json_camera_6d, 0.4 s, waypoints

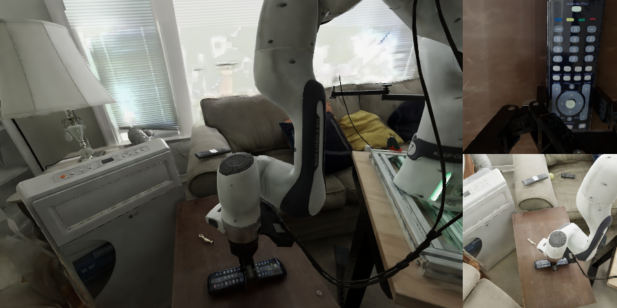R 40 326 500, 9 90 42, 20 40 -90, 49. Camera 529, -8 -90 -42
{"arm": {"position": [0.040, 0.326, 0.500], "rotation": [0.975, -0.170, 0.146, 0.203, 0.395, -0.896], "gripper": 0.049}}

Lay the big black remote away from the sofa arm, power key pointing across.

{"arm": {"position": [0.034, 0.327, 0.502], "rotation": [0.976, -0.156, 0.149, 0.201, 0.401, -0.894], "gripper": 0.009}}
